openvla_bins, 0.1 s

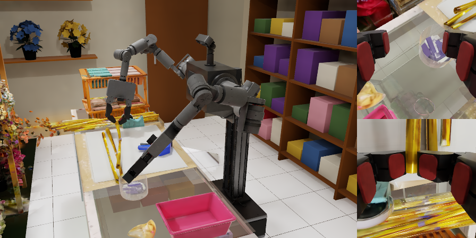R -417 31 2146, -20 97 15, -93 -14 -34, 2. L -183 213 1354, -61 64 46, 34 -32 89, 106. Base. Head 0 50. Camera 832, 0 -94 -34

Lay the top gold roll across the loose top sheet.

127 139 133 134 120 126 0 128 128 128 128 128 128 255 128 128 128 128 128
